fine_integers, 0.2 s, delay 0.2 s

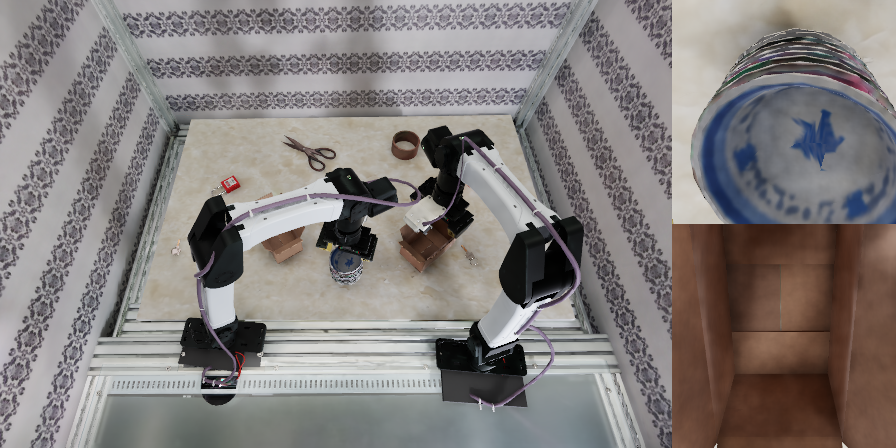R 279 -188 161, -1 -1 -100, 70 71 -1, 84. L 187 20 138, -1 2 -100, -19 -98 -2, 73. Camera -193 -7 925, 50 6 -87, 9 -100 -2
27921,-18756,16131,-11931,-28984,132,8354,18668,2044,13805,-31104,3047,131,7303

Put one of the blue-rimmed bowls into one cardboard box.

27912,-18756,16131,-11928,-28982,133,8509,18871,1721,11662,-31231,2746,-28,7252
